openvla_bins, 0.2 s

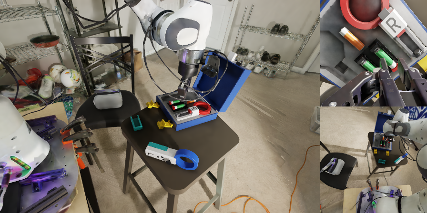R 97 -39 678, -6 77 63, -38 57 -73, 22. Camera 441, 3 -77 -64

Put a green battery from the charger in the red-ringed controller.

124 127 132 131 69 79 64
